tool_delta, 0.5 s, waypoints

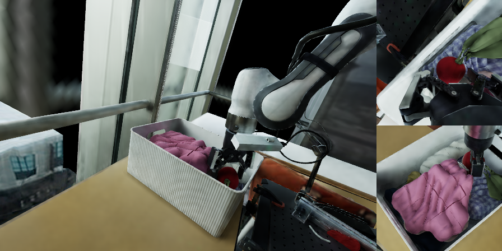R 212 323 502, 9 99 -6, -96 7 -26, 88. Camera 405, 9 33 94, 97 -25 0

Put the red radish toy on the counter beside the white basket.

R499503513499500501460
